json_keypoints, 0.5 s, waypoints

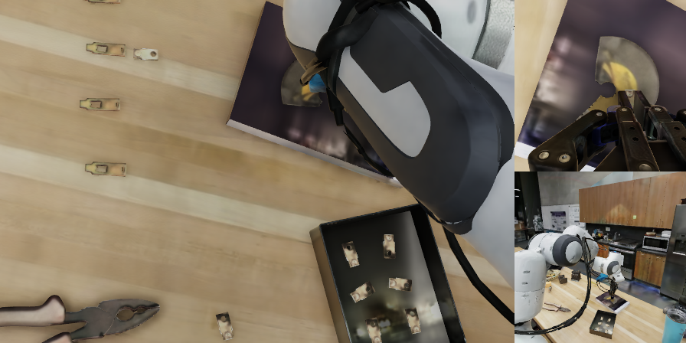R 601 -83 34, 0 2 -100, 100 8 0, 11. Camera 297 206 695, 27 -27 -92, -7 -96 26
{"arm": {"points": [600.7, -84.9, 154.5, 585.5, -84.3, 34.4, 616.6, -81.9, 34.5]}}

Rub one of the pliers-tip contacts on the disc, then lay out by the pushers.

{"arm": {"points": [596.6, -64.3, 151.5, 591.2, -73.4, 31.5, 601.5, -56.2, 31.4]}}
